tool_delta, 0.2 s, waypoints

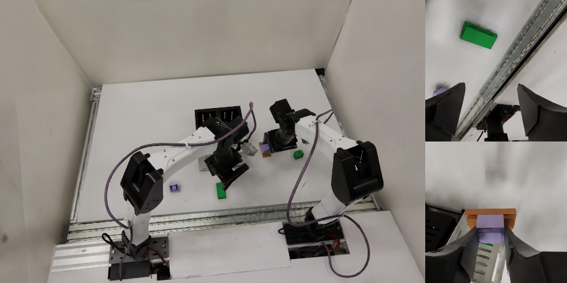R 196 876 519, -2 97 23, 21 23 -95, 31. L 10 836 369, 17 98 -9, 56 -18 -81, 71. Camera 966, -2 85 53, 100 2 0

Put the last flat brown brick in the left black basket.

R518492471525506481489 L497505467487512471500
